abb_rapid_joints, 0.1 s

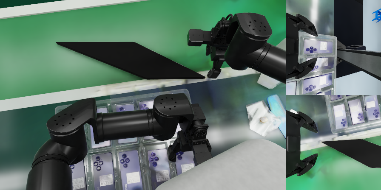R joints -67 -42 77 -91 6 57 75, 505 -249 111, 1 4 -100, 98 -19 0, 92. L joints 120 169 83 -97 -9 -1 -83, 153 -94 71, -46 0 -89, 1 100 0, 92. Camera 169 72 878, 31 -5 -95, -15 -99 0
T_ROB_R: MoveAbsJ [-66.7,-42.0,76.7,-90.9,5.6,57.3,74.5], vmax, fine, tool0;
T_ROB_R: g_MoveTo 92.1;
T_ROB_L: MoveAbsJ [120.1,168.6,83.3,-97.4,-9.5,-1.3,-83.1], vmax, fine, tool0;
T_ROB_L: g_MoveTo 92.2;

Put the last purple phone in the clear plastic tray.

Stop;
